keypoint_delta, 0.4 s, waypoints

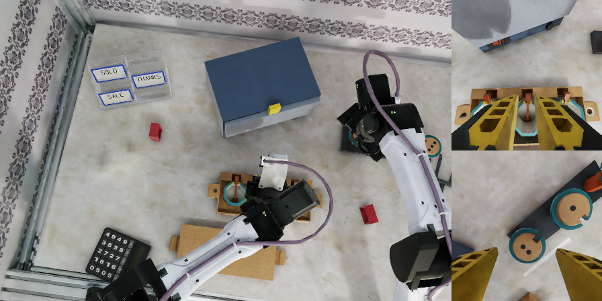R 345 863 259, 21 96 18, 63 1 -78, 83. L 101 857 140, 8 81 58, 99 -1 -12, 21. Camera 946, 0 97 24, 100 0 0

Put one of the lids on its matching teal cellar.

R504519507501504489493501494 L499481499503496505512498504
